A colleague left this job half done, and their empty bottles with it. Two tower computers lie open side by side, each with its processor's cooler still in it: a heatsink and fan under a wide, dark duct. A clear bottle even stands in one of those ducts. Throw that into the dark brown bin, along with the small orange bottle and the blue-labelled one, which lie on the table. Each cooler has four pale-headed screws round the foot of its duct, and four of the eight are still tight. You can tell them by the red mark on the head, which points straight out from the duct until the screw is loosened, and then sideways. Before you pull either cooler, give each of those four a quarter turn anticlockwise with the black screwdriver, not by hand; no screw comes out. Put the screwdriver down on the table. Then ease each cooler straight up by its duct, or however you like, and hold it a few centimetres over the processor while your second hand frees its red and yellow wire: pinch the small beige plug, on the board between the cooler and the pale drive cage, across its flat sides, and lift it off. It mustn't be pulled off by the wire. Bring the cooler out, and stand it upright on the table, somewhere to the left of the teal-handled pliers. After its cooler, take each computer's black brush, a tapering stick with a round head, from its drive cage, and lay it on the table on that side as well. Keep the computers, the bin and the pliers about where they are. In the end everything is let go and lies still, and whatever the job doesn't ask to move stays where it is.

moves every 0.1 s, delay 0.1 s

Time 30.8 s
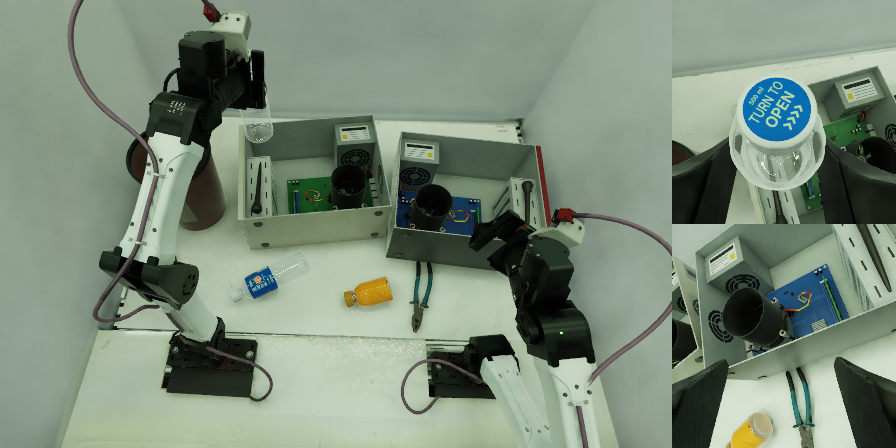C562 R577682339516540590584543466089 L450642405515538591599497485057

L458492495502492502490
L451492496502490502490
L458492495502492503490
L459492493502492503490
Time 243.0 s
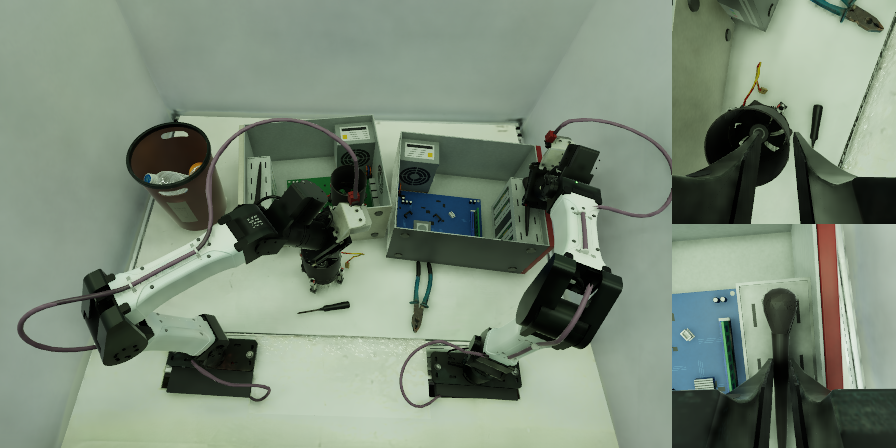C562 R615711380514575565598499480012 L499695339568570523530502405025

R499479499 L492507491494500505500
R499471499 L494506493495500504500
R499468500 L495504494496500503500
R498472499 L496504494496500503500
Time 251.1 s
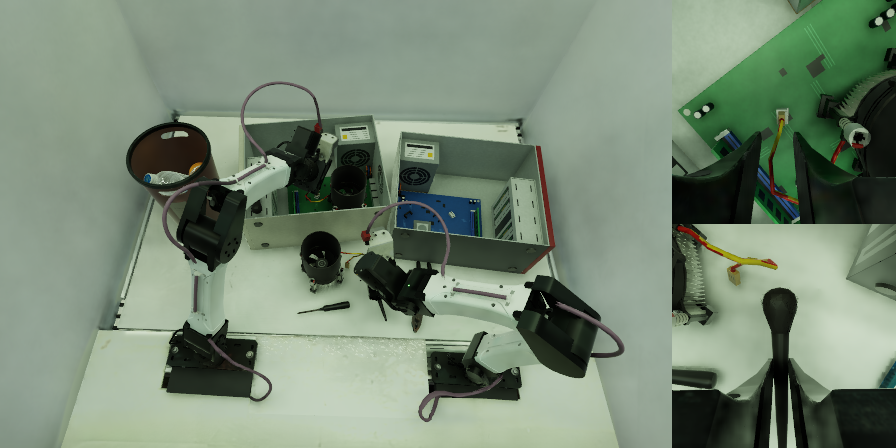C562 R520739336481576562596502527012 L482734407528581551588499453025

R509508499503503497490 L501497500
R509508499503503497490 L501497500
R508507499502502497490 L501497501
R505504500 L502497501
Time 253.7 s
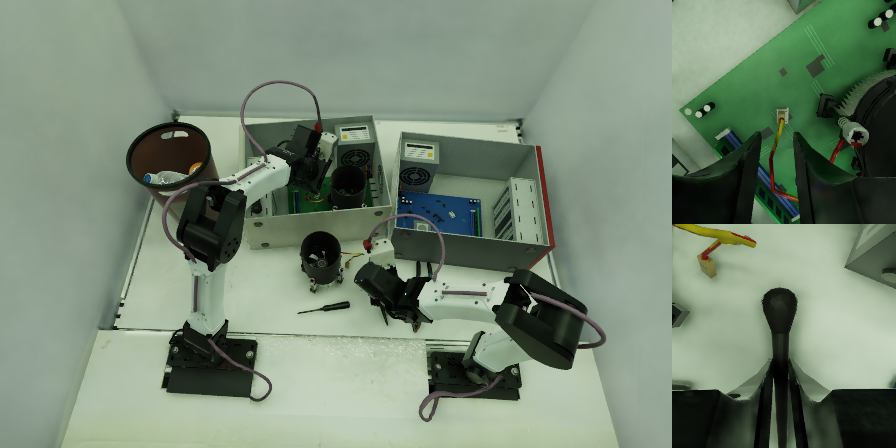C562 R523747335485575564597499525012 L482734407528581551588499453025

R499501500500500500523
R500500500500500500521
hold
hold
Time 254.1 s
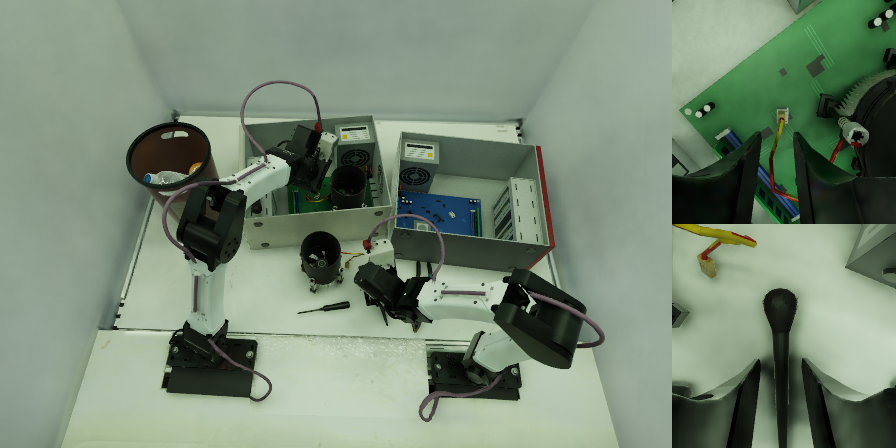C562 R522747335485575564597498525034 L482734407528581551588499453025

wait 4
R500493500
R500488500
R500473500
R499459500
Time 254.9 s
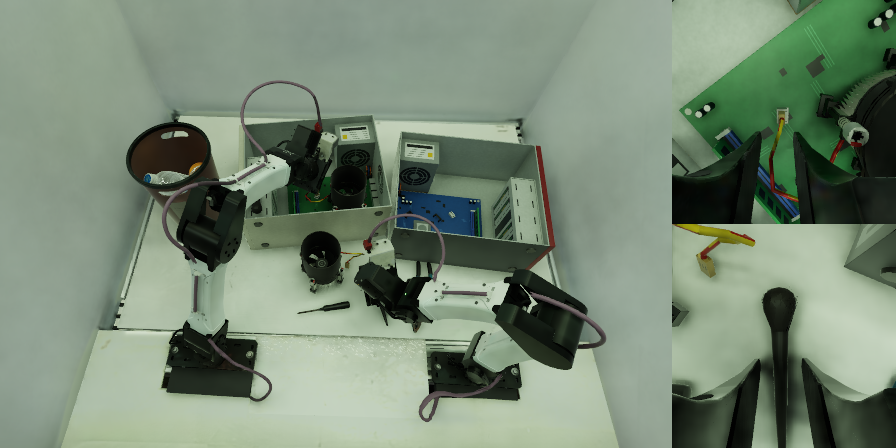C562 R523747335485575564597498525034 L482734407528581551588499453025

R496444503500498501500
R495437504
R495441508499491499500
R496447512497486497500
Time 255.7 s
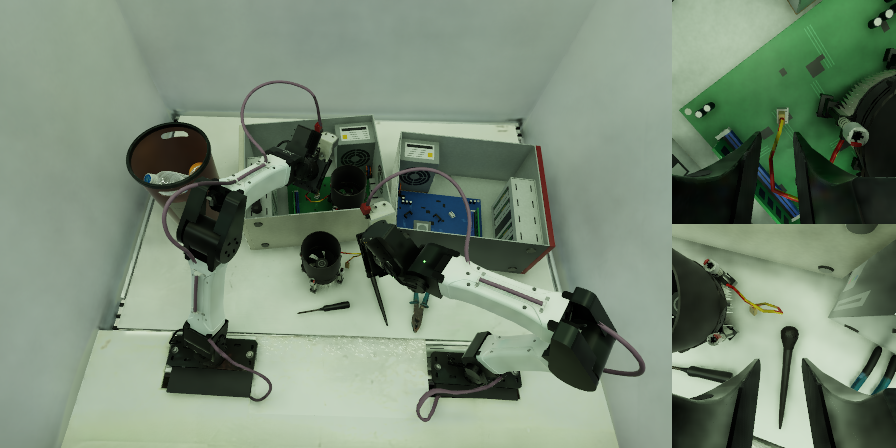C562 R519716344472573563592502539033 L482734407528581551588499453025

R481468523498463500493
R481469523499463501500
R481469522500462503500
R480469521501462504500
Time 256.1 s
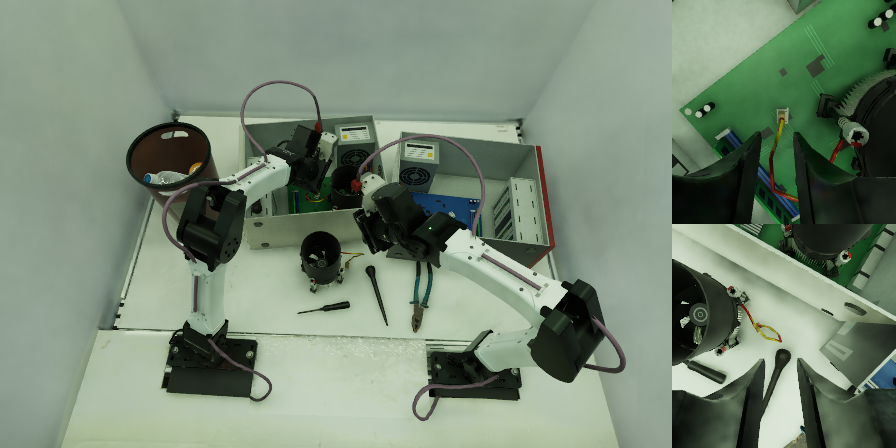C562 R516708354457574552579502561026 L482734407528581551588499453025

R481471521501462505500
R482473521502463506500
R483476520502463507500
R484478520502463508500
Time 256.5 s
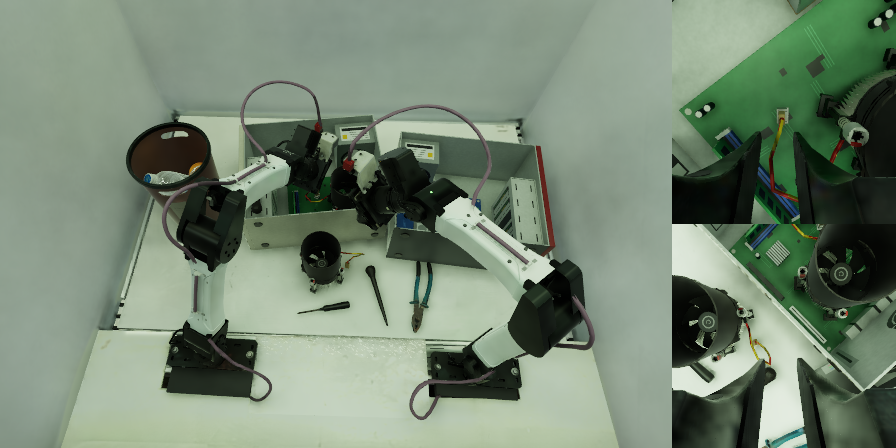C562 R512701364442572539558503581026 L482734407528581551588499453025

R485481519502463509500
R486483518503463510500
R487486515503464511500
R488487511503467511500
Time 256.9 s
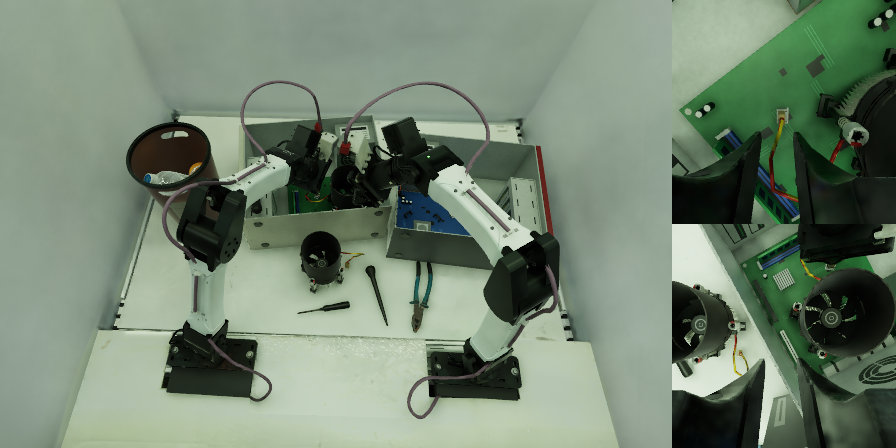C562 R509698374430568522533503594026 L482734407528581551588499453025

R490488505502472511500
R492490501501475510500
R494491499501479510500
R495492500501481510500
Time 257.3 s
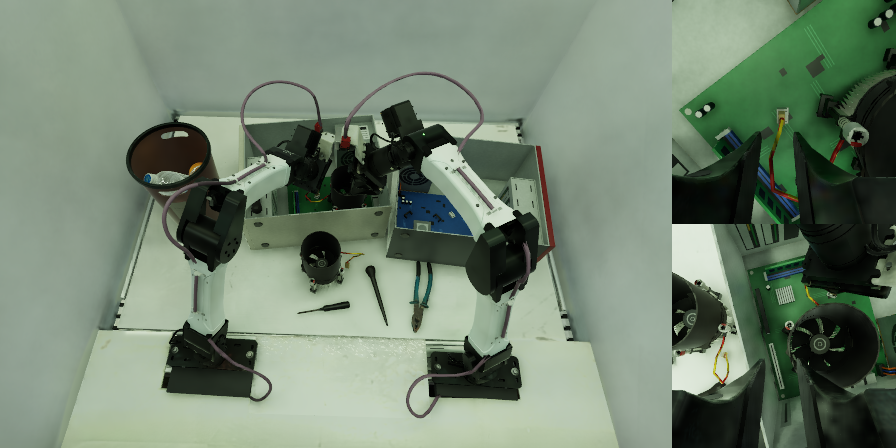C562 R506698379424564507510501599026 L482734407528581551588499453025

R496494499500484510500
R496493498499487509500
R497493498499489509500
R497493498499489509500
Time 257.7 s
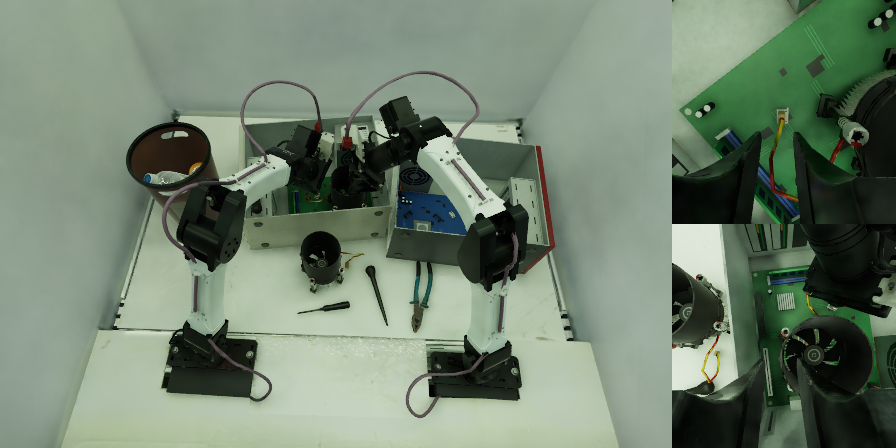C562 R505700381421562499499500600026 L482734407528581551588499453025

R497494499499490509500
R498493499499492508500
R499492497498494508500
R499489496498495508500
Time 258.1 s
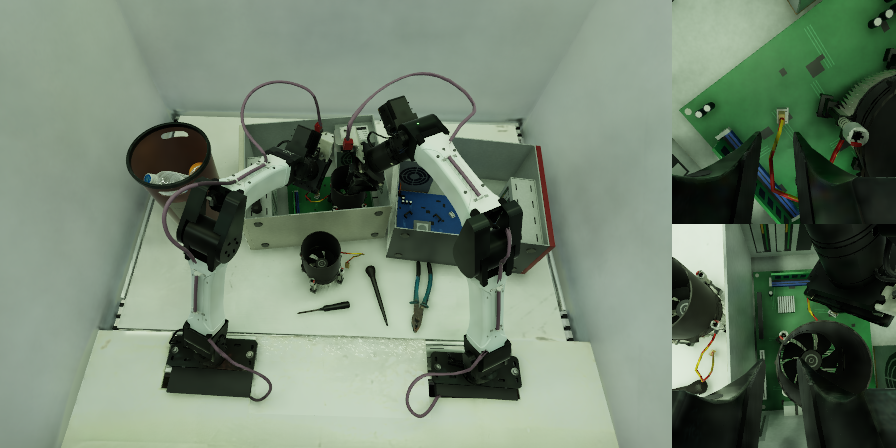C562 R505701382421561495493499600026 L482734407528581551588499453025

R499487496498496508500
R499487497498497507500
R499488497498497507500
R499489497498497506500
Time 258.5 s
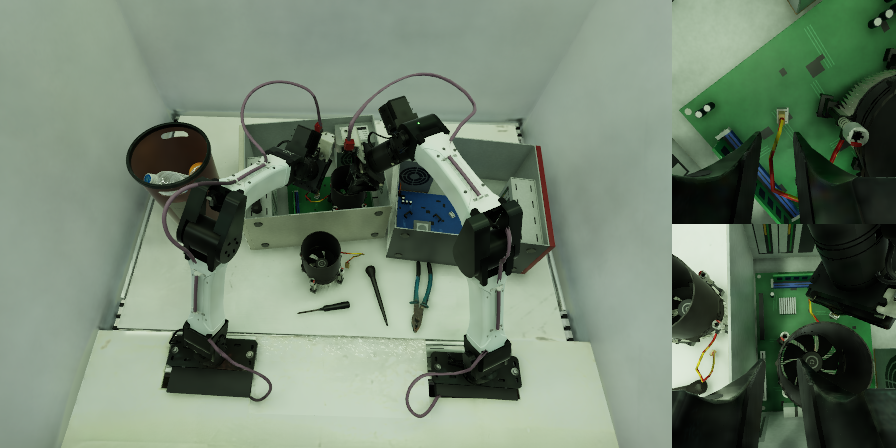C562 R505701382420559494492499600026 L482734407528581551588499453025

R498492497498497505500
R497496496498498504500
R497500496
R499501498
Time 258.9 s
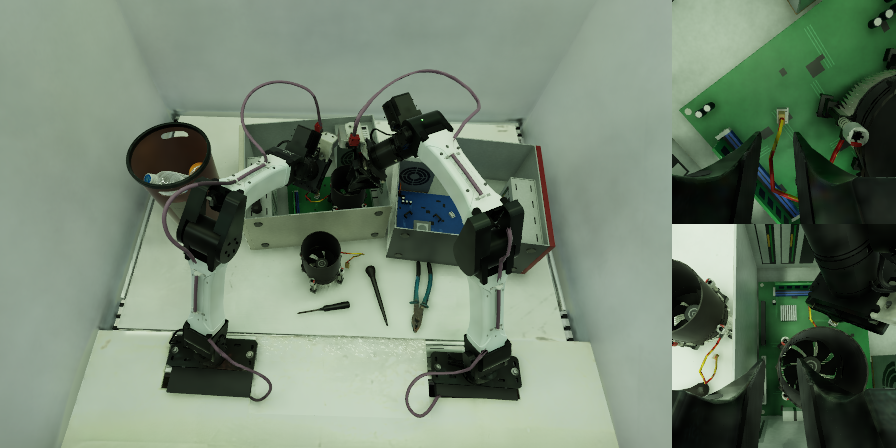C562 R505698382417555492490499599026 L482734407528581551588499453025

R500502499
R500503499
R501503500
R501503500
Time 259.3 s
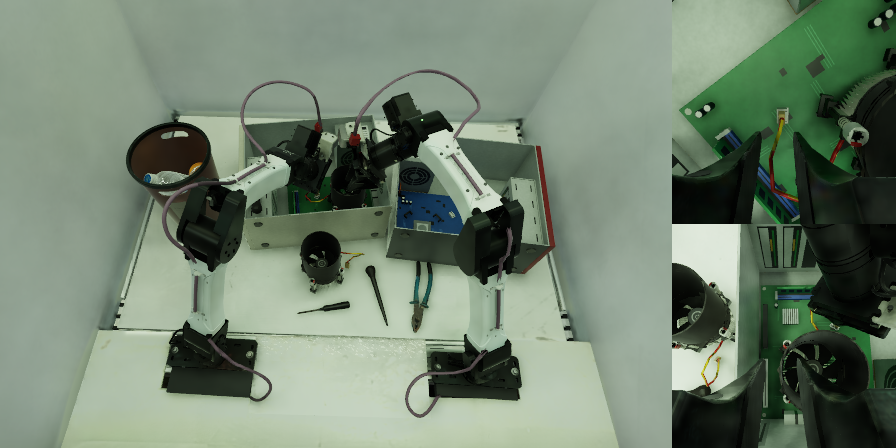C562 R504698381417554491489500599026 L482734407528581551588499453025

hold
hold
hold
R500498501
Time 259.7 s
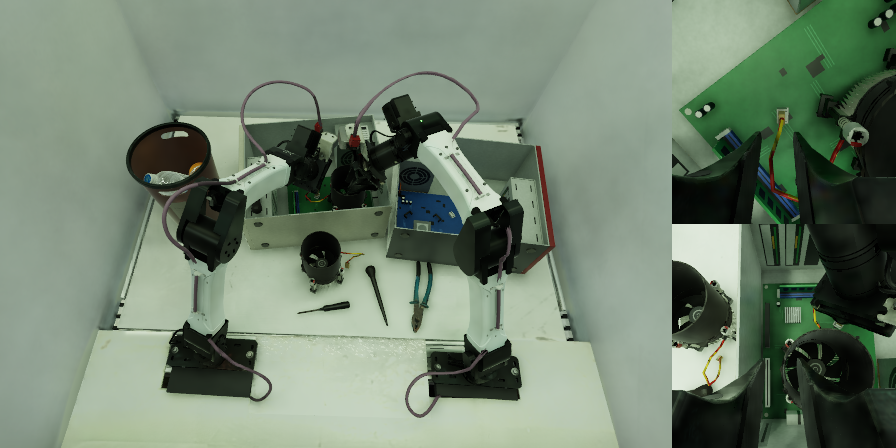C562 R504699381417555490489501599026 L482734407528581551588499453025

hold
hold
R500498500
R501498500
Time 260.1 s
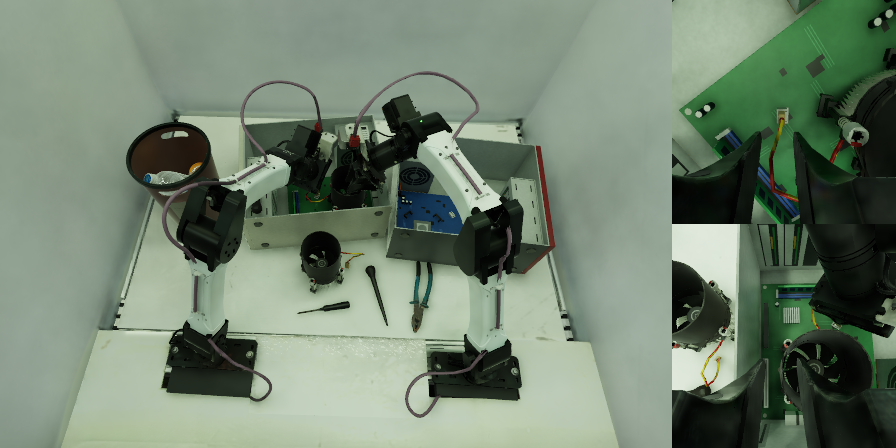C562 R504699381417554491489500599026 L482734407528581551588499453025

R501501500
R501505500
R501512501
R502516502
R501517503
R501515504503501501500
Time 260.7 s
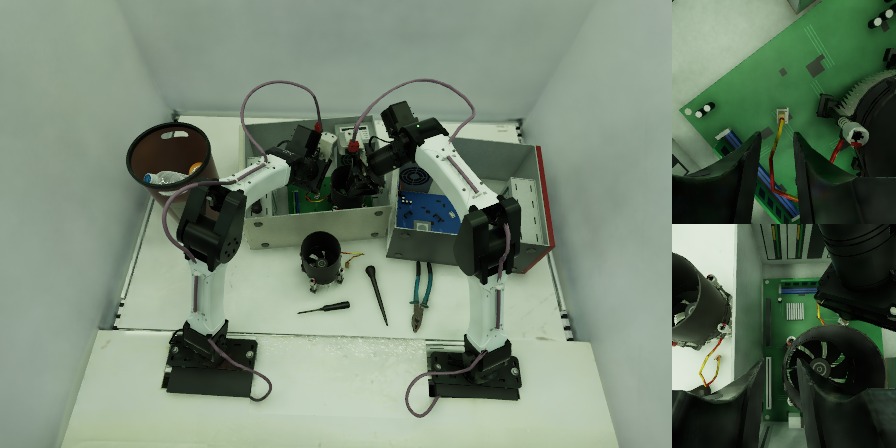C562 R504705381417555489489503599026 L482734407528581551588499453025

R501510505505501501500
R501506505505501501500
R501501506505501501500
R501500505505501501500
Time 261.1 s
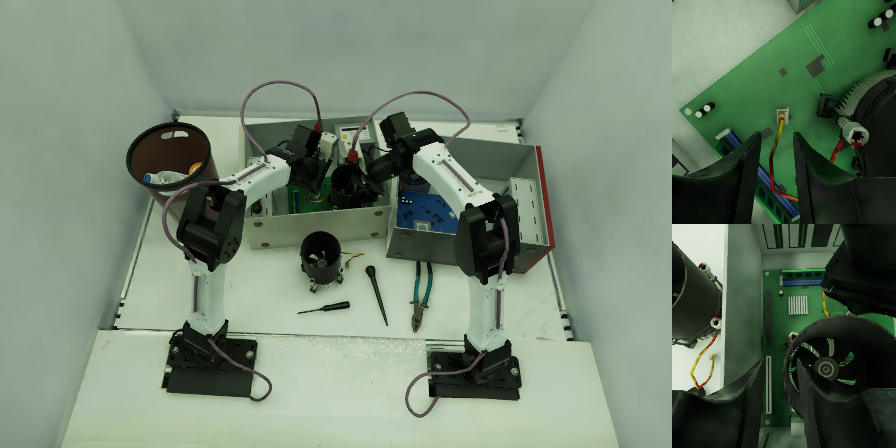C562 R505712380417555489489503599026 L482734407528581551588499453025

R501499504504501501500
R502499503503501501500
R501496503503501501500
R502495503
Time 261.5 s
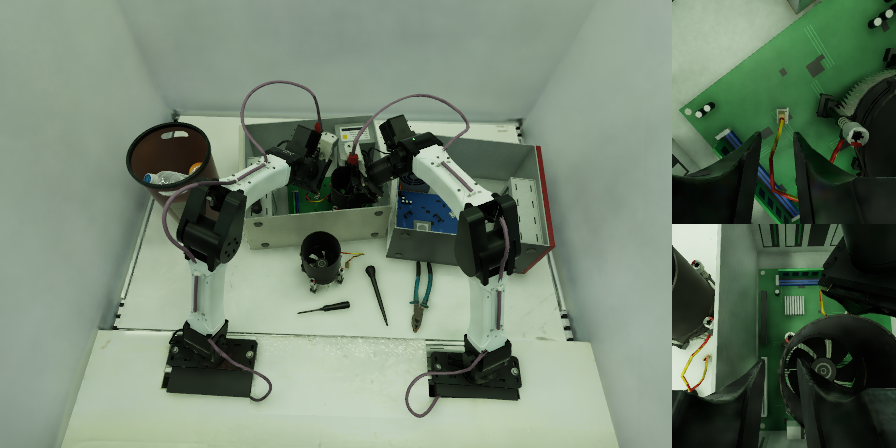C562 R504714381417555490489501599026 L482734407528581551588499453025

R502495502502501500485
R502494501501501500485
R503495500501501500489
R503495499
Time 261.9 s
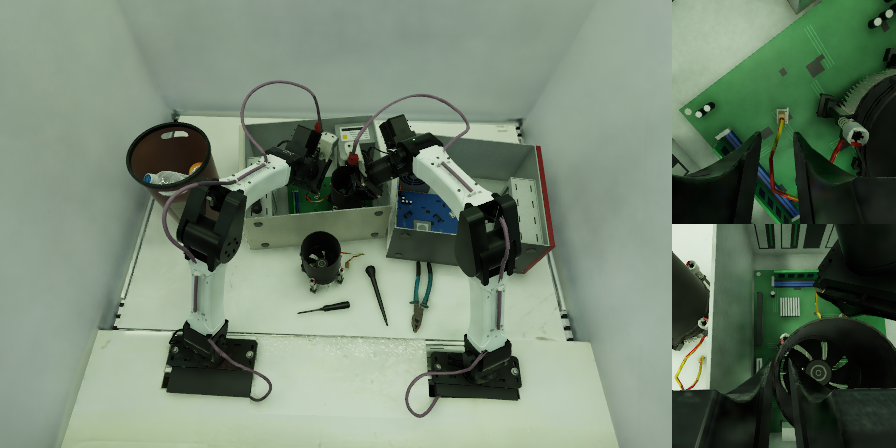C562 R504713382416554491489499599012 L482734407528581551588499453025

R503496499
R503497499
R502499499499500499488
R501500498499500499488
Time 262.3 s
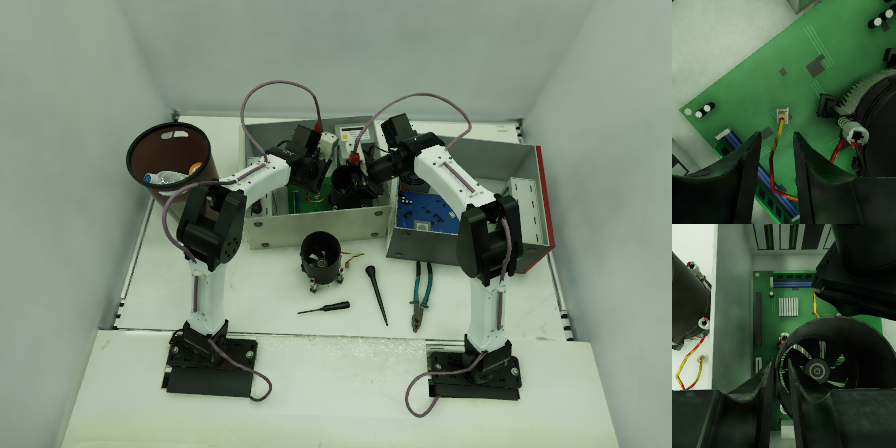C562 R504712382416554492490499599010 L482734407528581551588499453025

R501501499499500499491
R500501499499500499492
R500500499500500499492
R500498500
R500496500
R500490500
R500485500
R502479501
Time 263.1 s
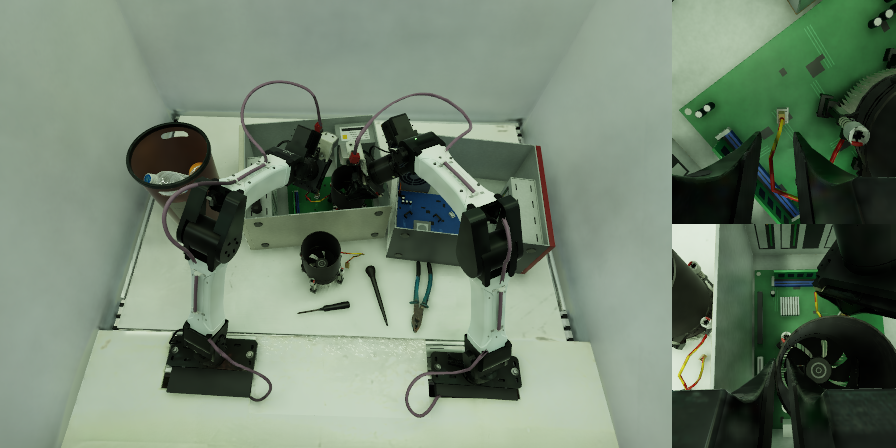C562 R505712382417555492490500599008 L482734407528581551588499453025

R501473502
R502469503
R504468502501499503495
R504472502501499504495
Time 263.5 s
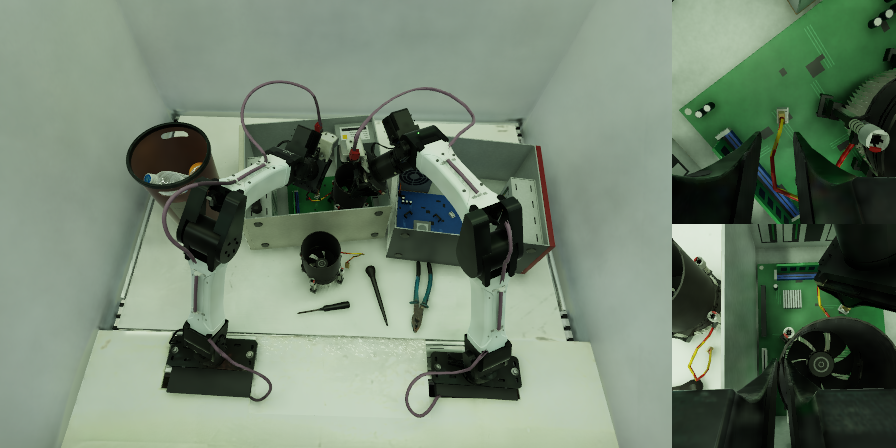C562 R507709381419558492491501600005 L482734407528581551588499453025

R502476505503499505495
R497480508505498506495
R492481510507497507495
R490480512509497507495
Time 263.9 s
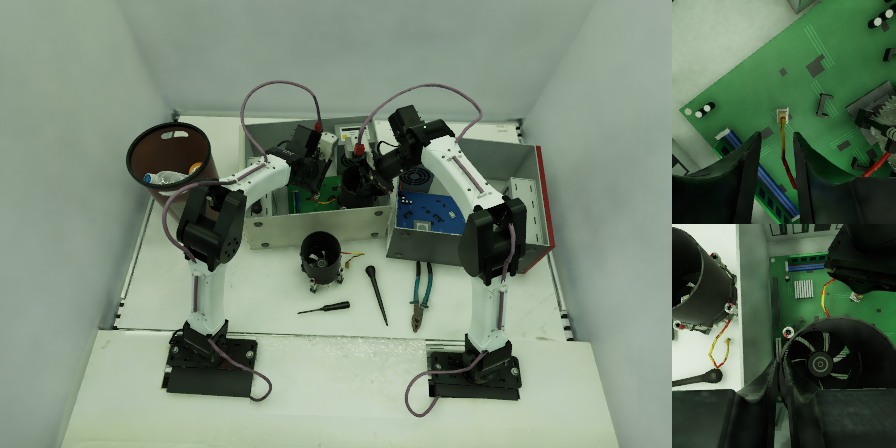C562 R510706379420560489493508599005 L482734407528581551588499453025

R490482513509497508495
R490483513509497508495
R490484513509497508495
R490485512509497507495
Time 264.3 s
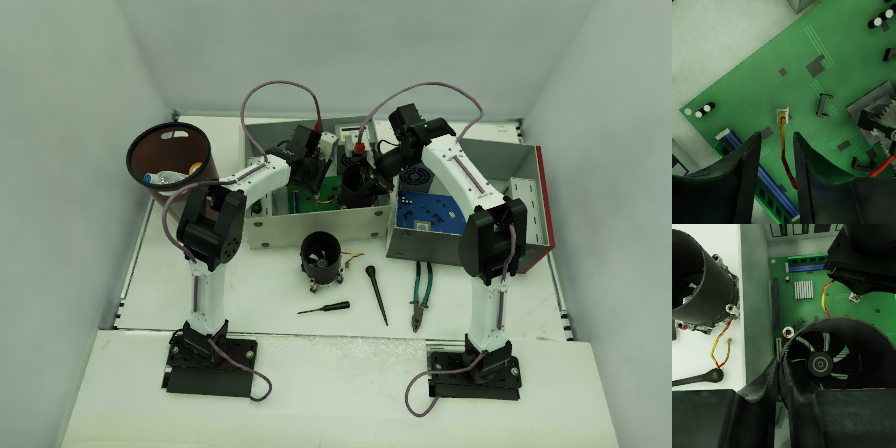C562 R510705379420559490493507599005 L482734407528581551588499453025

R491489510507497507495
R492492507505497506495
R494495504503498505495
R496498502501498503495
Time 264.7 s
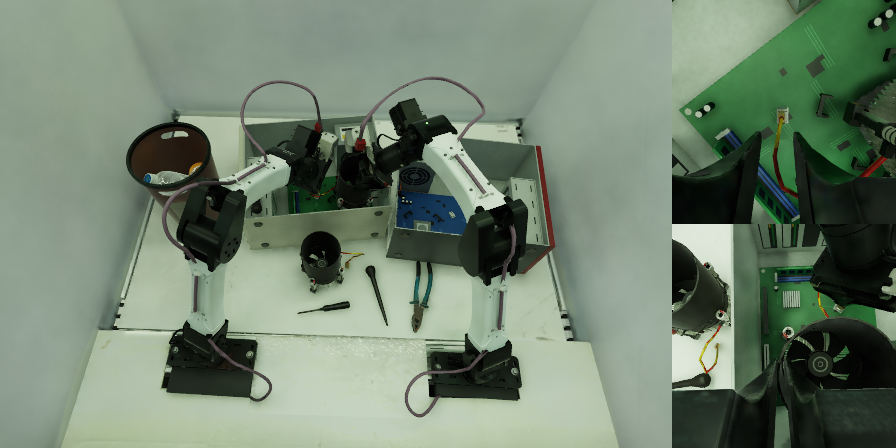C562 R509702382418557492491501600005 L482734407528581551588499453025

R498499500
hold
hold
hold
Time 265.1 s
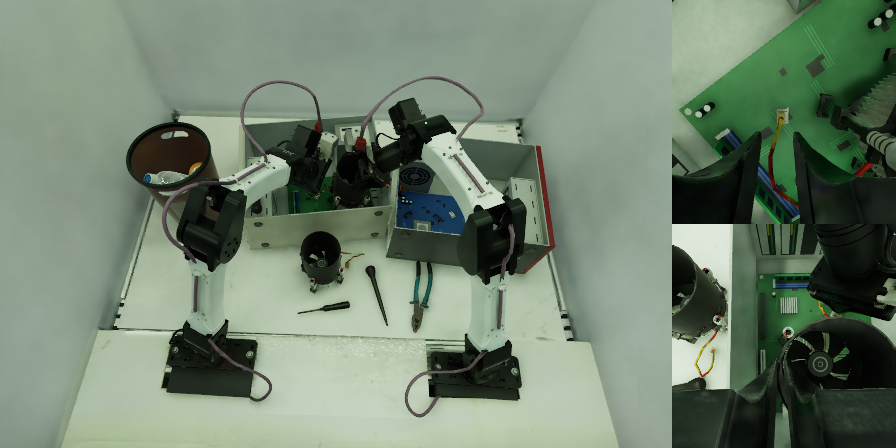C562 R508702382417555492490499599005 L482734407528581551588499453025

hold
hold
hold
hold
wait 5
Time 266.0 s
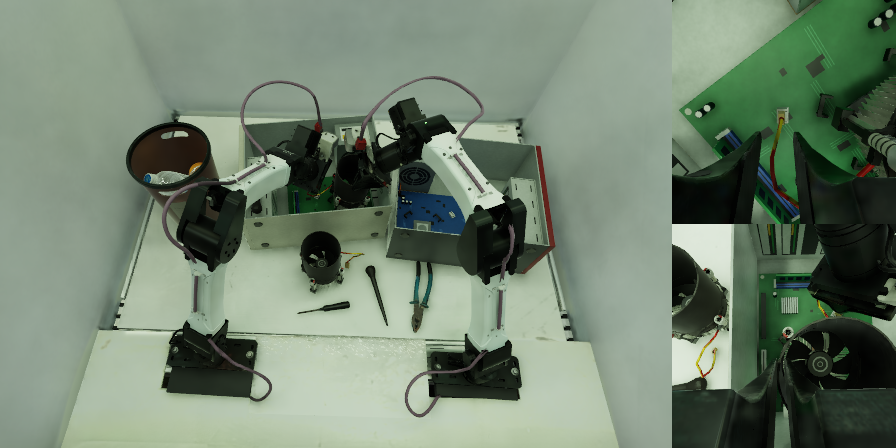C562 R508702382417555491489500599005 L482734407528581551588499453025

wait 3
L501504501
L502508502
L503514502
L504520503
L503523504
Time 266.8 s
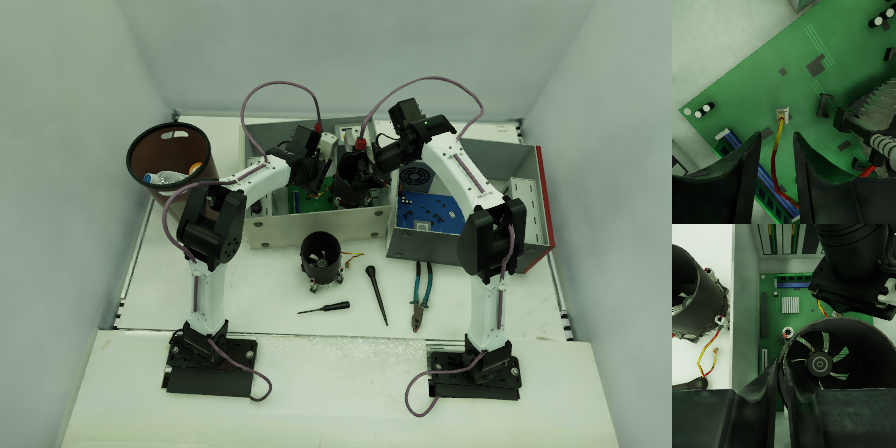C562 R508702382417555491489500599005 L482734407528581551588499453025

L503525505
L502524504
L502521503
L501516503
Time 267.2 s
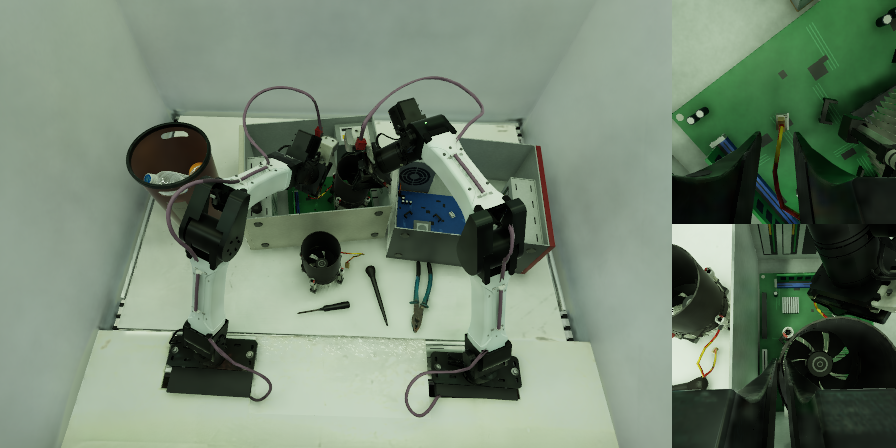C562 R508702382417555491489500599005 L482738407528581551588499453025

L501513503
L501512503
L501512502
L501512502499499500486
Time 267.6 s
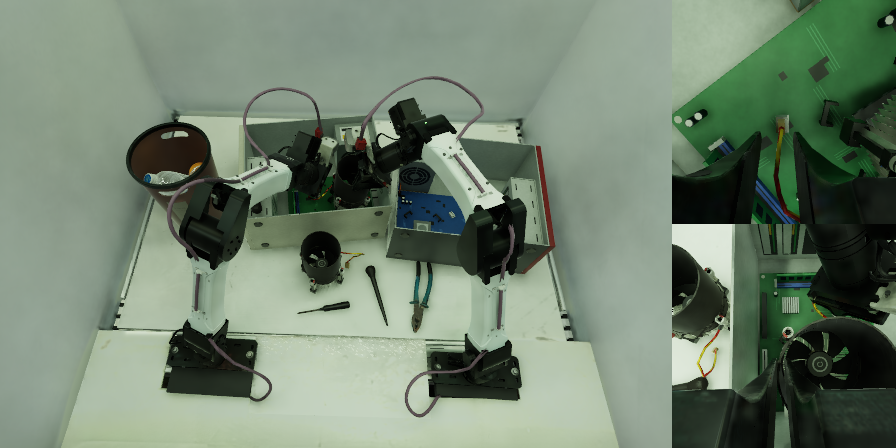C562 R508702382417555491489500599005 L482739408528581552588499453025

L501511501499499500486
L500508501500499500490
L500503501
hold
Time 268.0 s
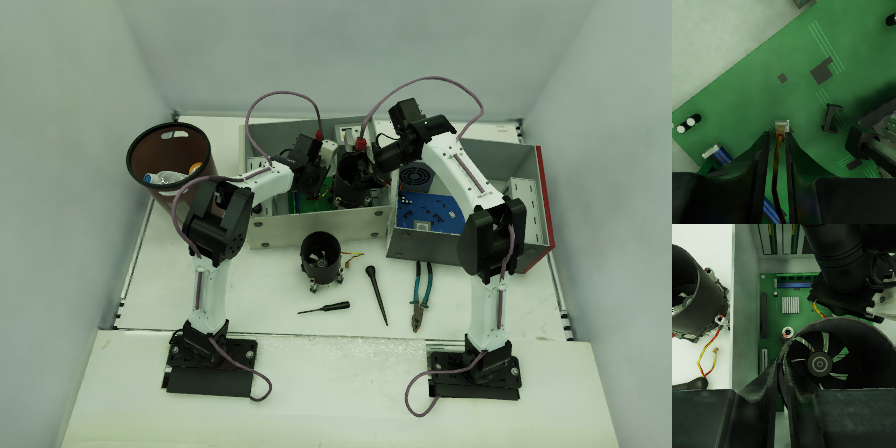C562 R508702382417555491489500599005 L483742408528581551588499453012

L500498501
L500498501500499500488
L499499500500499500488
L498499501500499501494
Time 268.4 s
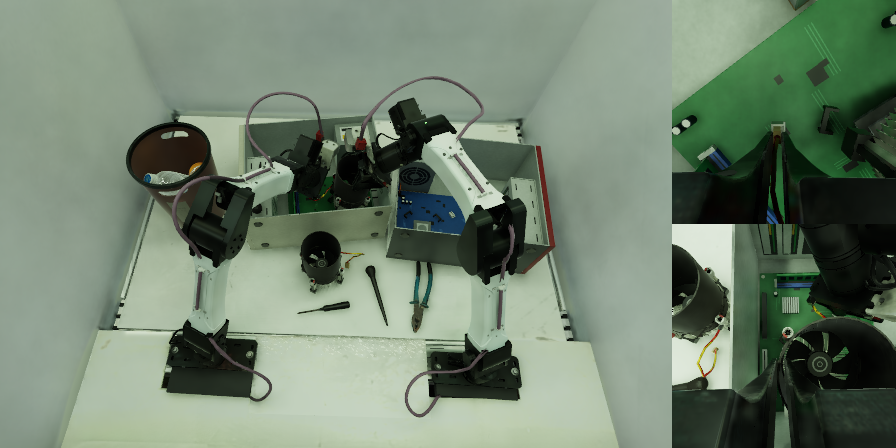C562 R508702382417555491489500599005 L483742408528581551589498454006

L499499500500500500495
L499499500500500500495
L500499500500500500495
L500494500
L500490500
L499482500
L499473500
L500464500
L499454500
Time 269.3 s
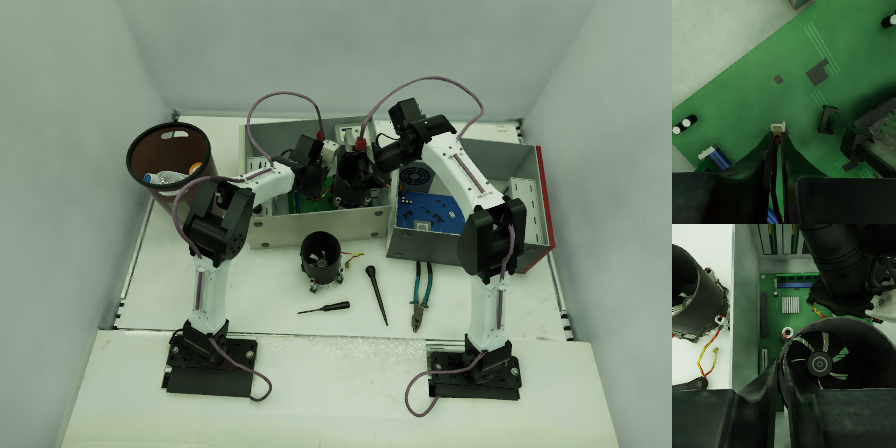C562 R508702382417555491489500599005 L483742408528581551589499454005

L499455499
L499455500
L500455500503500499495
L500455500503500499495
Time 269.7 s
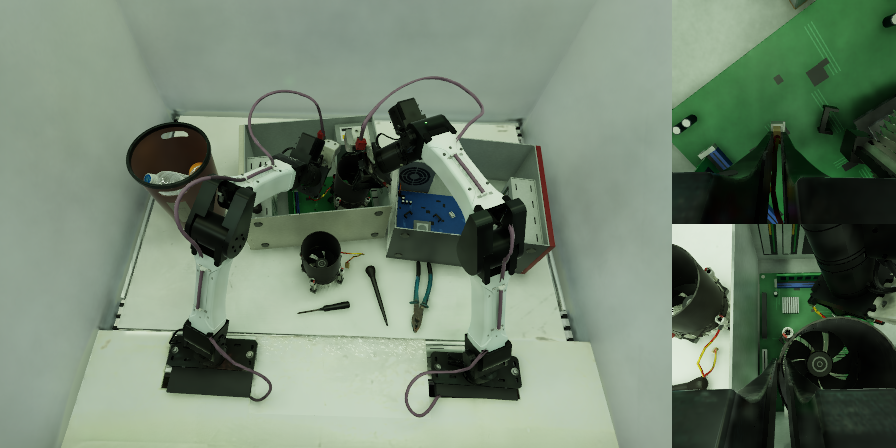C562 R508702382417555491489500599005 L484742408527583550589499454005

L500455500503500499495
L500455501503500499495
L499455501503500499495
L499455501503500498495
L500455500503500498495
L500455500503500498495
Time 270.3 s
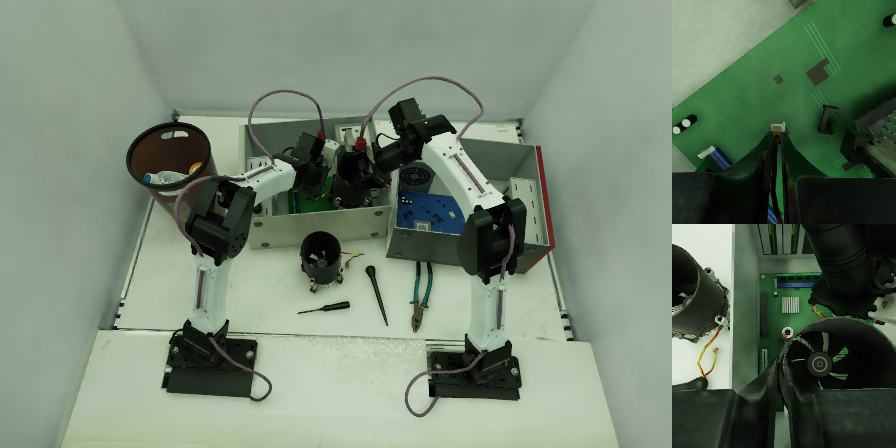C562 R508702382417555491489500599005 L484742408527583549589499454005

L500455500503500498495
L500455500503500498495
L500455500503500498495
L500500500500500500495
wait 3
L500488499501500499495
L500477499503500498495
L500465499503500498495
L500453498503500498495
L499441498503500498495
L499429498503500498495
L500429499503500498495
L500433499504500498495
L500453498504500497495
L499477495
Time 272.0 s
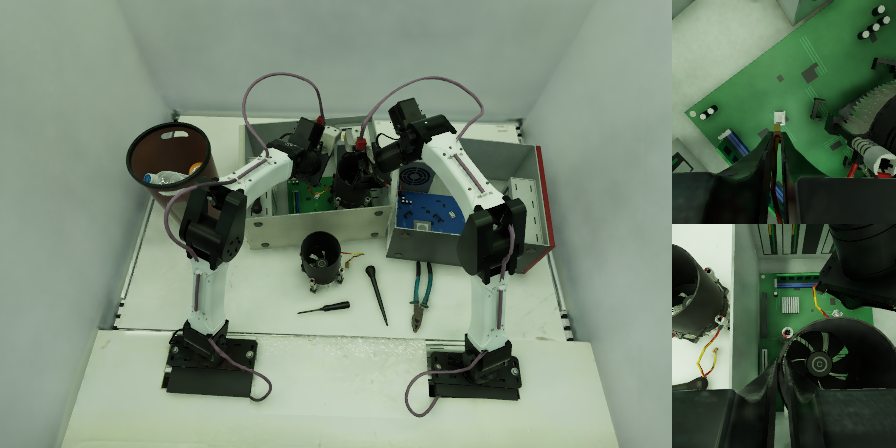C562 R508702382417555491489500599005 L484728408528582551589499454005

L499486496
L501485498
L502484500
L502484502503500498495
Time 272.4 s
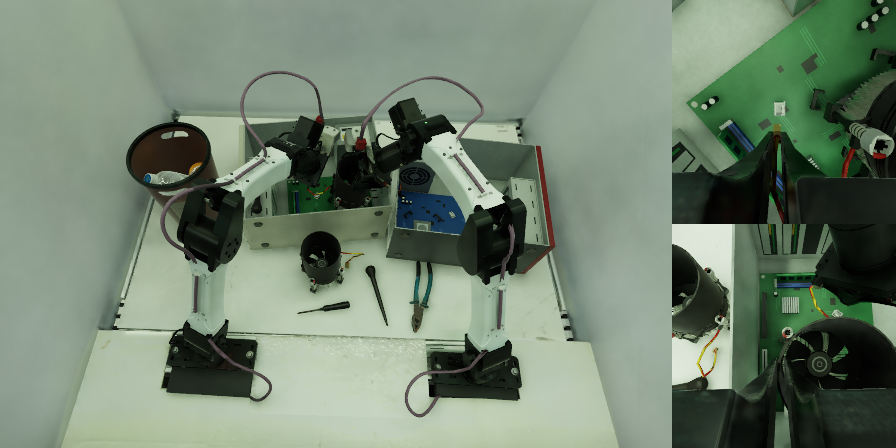C562 R508702382417555491489500599005 L483728407527583549589499454005

L503484503504500498495
L503488503503500498495
L502494503
L501499502
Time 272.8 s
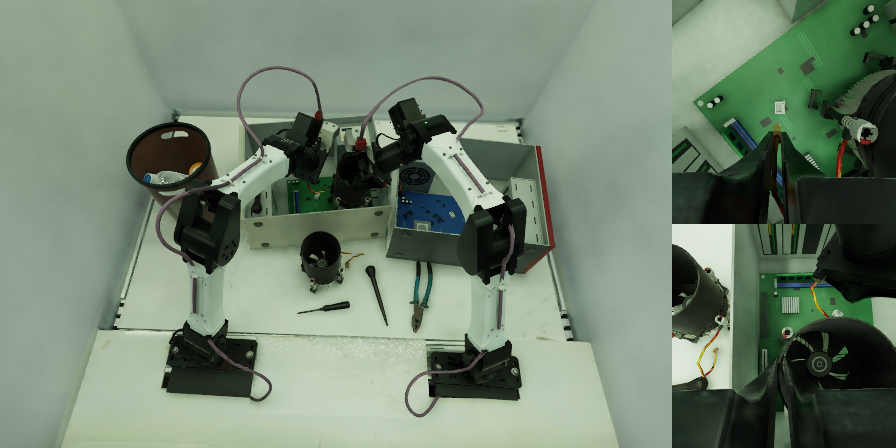C562 R508702382417555491489500599005 L483724407528581551589499454005

L501503500
L501504500
L500504500
L500504500
L500504500
L500504500
L500504500
L500504500
L500504500
L500504500500500500514
L500504500500500500511
L498498501500500500510
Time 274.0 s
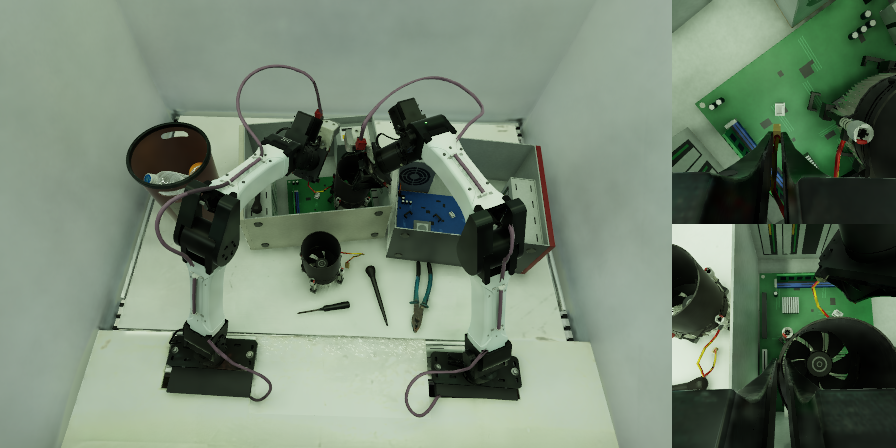C562 R508702382417555491489500599005 L483723408528581552589498454011

L496494502
R500493500500500502495 L490481503
R500486500500500504495 L485468505
R500469499499500508495 L475456503499498500500
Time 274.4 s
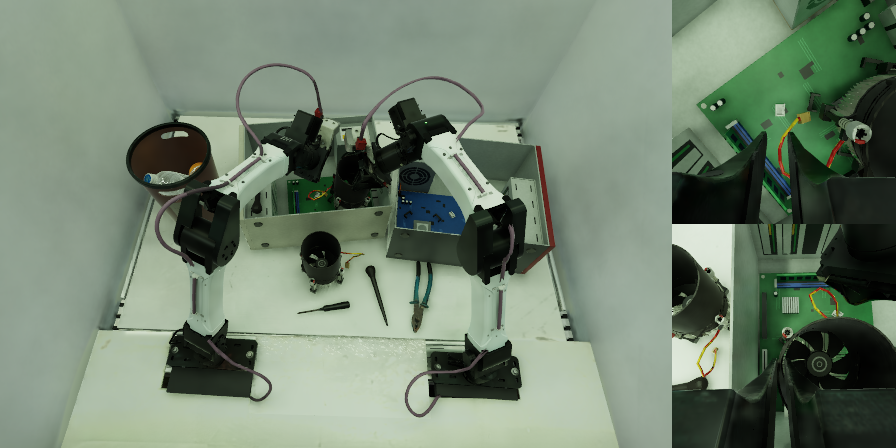C562 R508702382417555491490500599005 L483721408528580552589498455016

R499453498499500513495 L466451498498496500500
R497438497497500516495 L455453484496492499518
R494432494496499517495 L447450473495489497518
R488437488495500513495 L448453468496487496512
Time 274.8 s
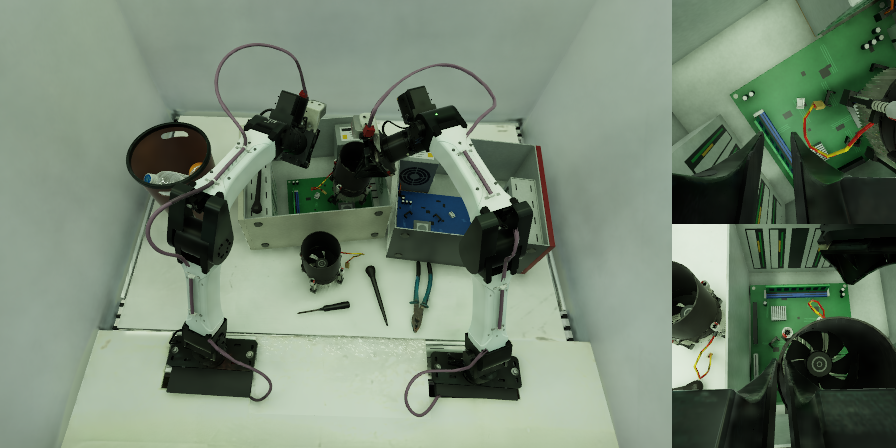C562 R509691385413549496493495600005 L474709410525580554592497461027

R483450485494500509495 L453459467496486495500
R481468483492500504495 L459472466494487495500
R484482485491500502495 L472491471492491497500
R479487479493499500495 L472497470491490497500
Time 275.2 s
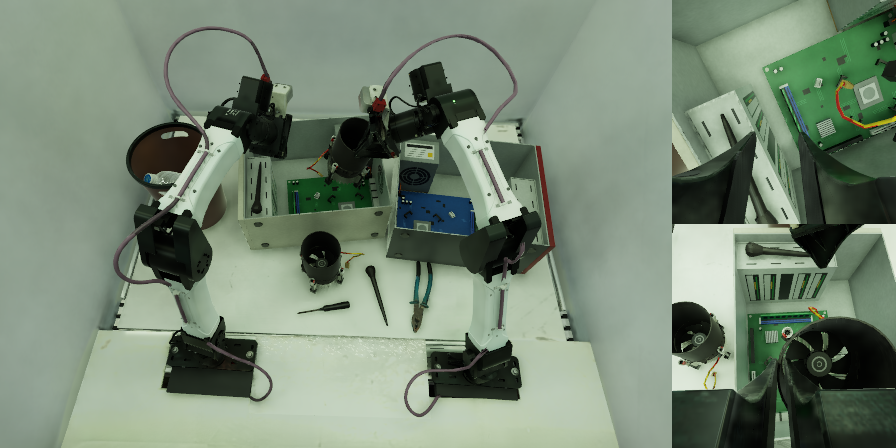C562 R508672384409542500496492600005 L460693404521578559596493474034

R476493475493498497495 L470496469492489497500
R475490470494499496495 L463490466493487496500
R480489475496499496495 L470487472495490496500
R483488471498498497495 L471485472496490496500
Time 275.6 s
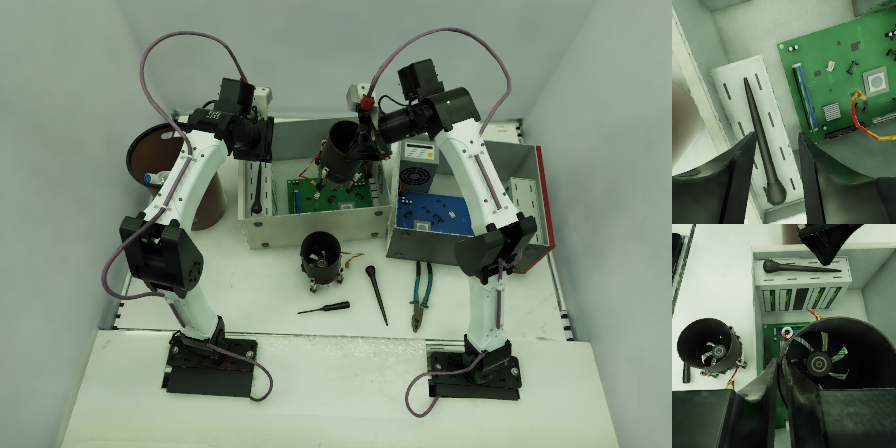C562 R502668378410543496494496600005 L451691398517580558598490486034

R487485466498498497495 L473489471495490496500
R487484461499497496495 L470492468494489495500
R487479452499496497495 L472494470494490496500
R489477446499495497495 L478495474494492496500
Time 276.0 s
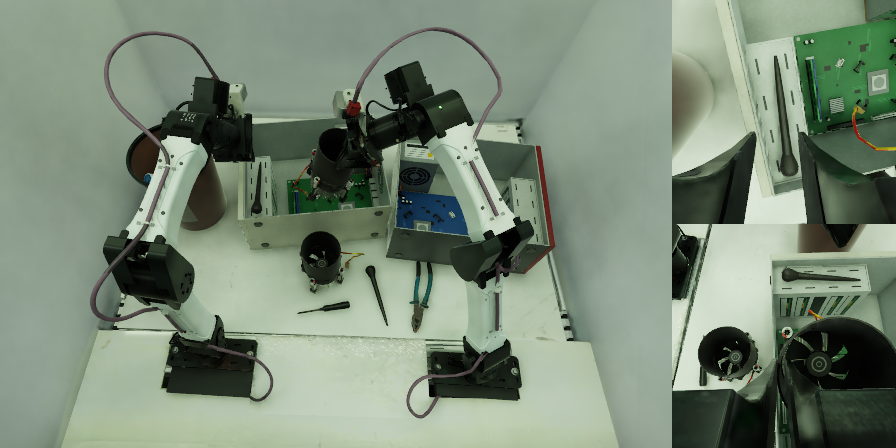C562 R497666370411546493491499600005 L442685393513579560599486497034

R492475446500494498495 L486498478495494497500
R495478447500494497495 L492503483494497497500
R496485449498495496495 L495504486495498498500
R495489451498495495495 L498504488496499499500
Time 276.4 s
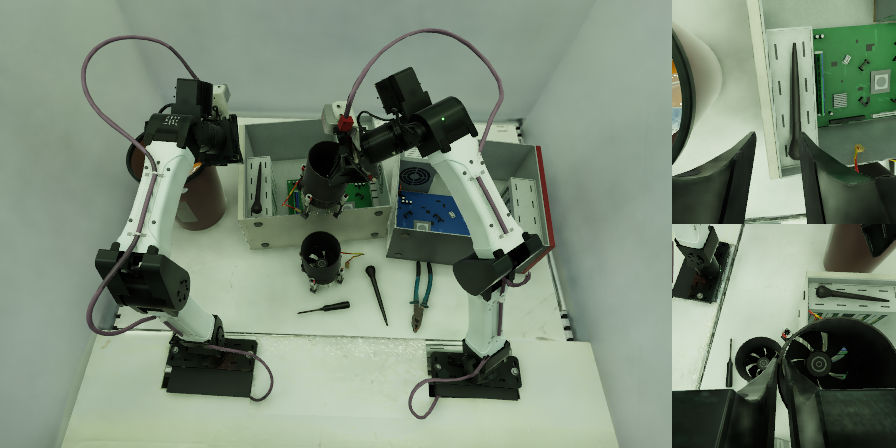C562 R494659355413547486484498599005 L437683390511579560599484503034

R488492454499497494495 L499504489496500499500
R482495456499499494495 L498503490497500499500
R471500463499502493495 L498503490497500499500
R464503471499505494495 L498503491
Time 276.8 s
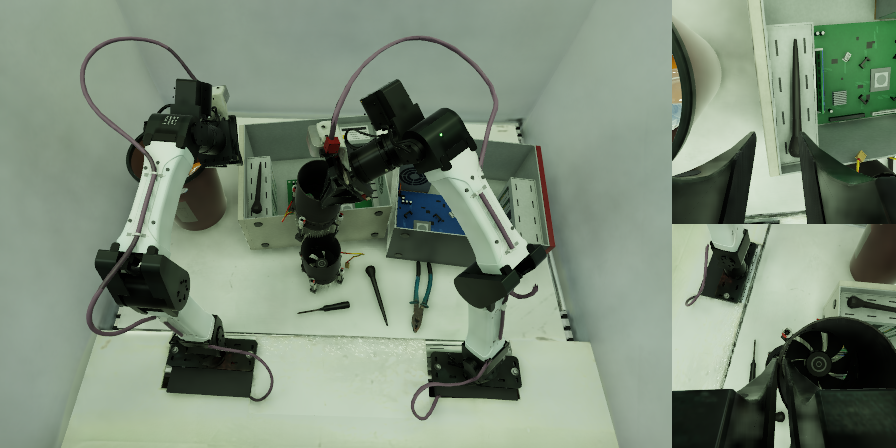C562 R490656340416551481478500597005 L437683389511580559599483504034

R466505485500507495495 L499503494
R464505489501508497495 L500502497
R462506491501509498495
R460506490502509498495
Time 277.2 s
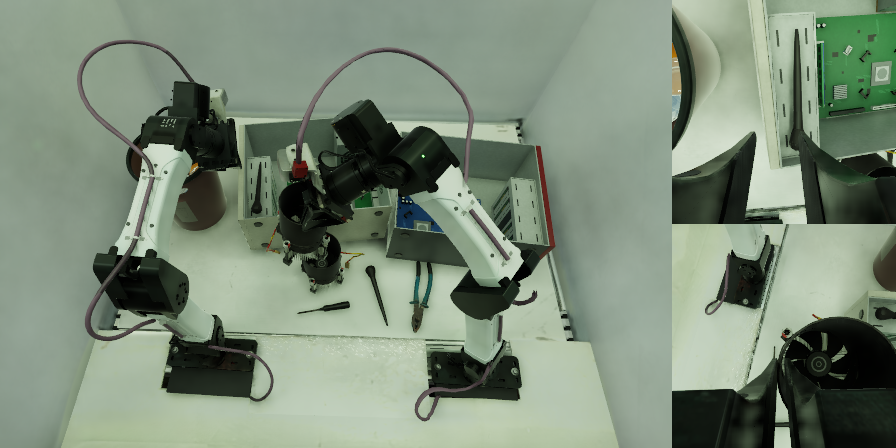C562 R482656330419555480478504598005 L437684387512581557598483504034

R454513493501507499495
R450521499500507498495
R452524508500508499495
R449529516502508500495
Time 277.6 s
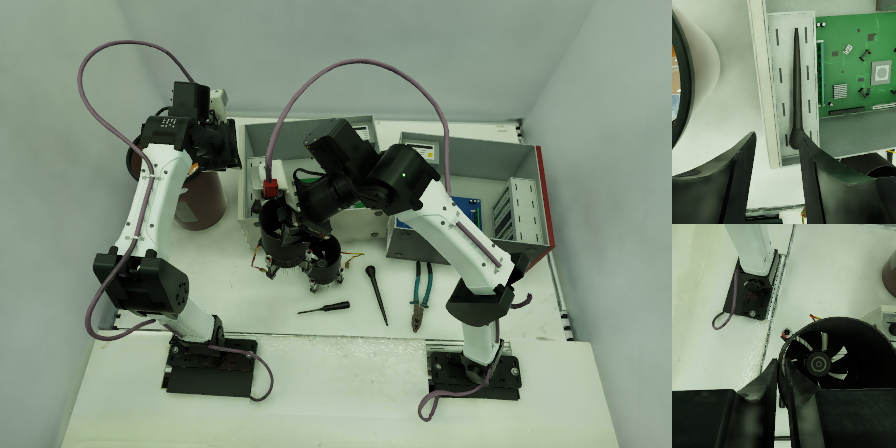C562 R473658323420556480480505598005 L437684386512581557598483504034

R448527519503507503495
R452523518504506504495
R452528517505505504495
R453533515505504503495
